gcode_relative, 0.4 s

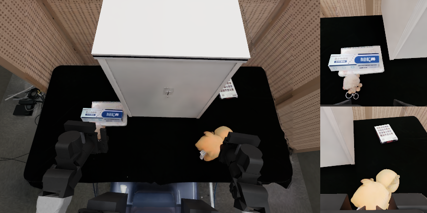R 339 -273 233, 74 -6 -67, -8 -100 1, 18. L 337 245 236, 74 -1 -68, -1 -100 1, 73. Camera 233 -13 920, 36 2 -93, 8 -100 1

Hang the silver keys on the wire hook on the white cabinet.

T1 G91 G1 X-4.1 Y-51.4 Z-26.1 A0.8 B-0.1 C-7.3 S24.3
